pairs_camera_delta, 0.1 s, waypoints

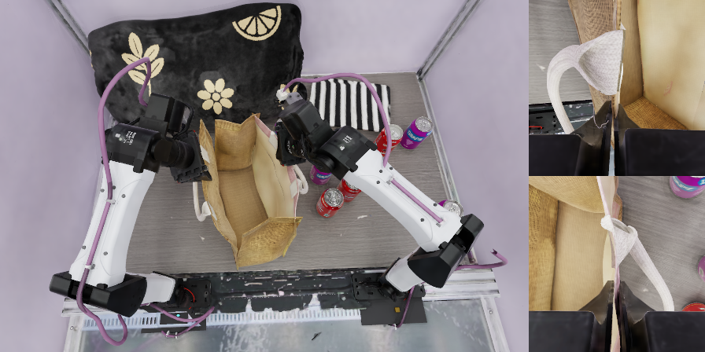R 40 -58 744, -39 -20 90, 91 -22 35, 3. L -139 -2 700, 28 7 96, 92 -31 -24, 3. Camera 910, -2 -37 -93

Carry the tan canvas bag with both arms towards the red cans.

R: position x=+19 y=-24 z=-34 rotation rx=+7.5 ry=-7.5 rz=-1.0 grip=-3 | L: position x=+40 y=+9 z=-4 rotation rx=-4.1 ry=+1.0 rz=-9.3 grip=-3
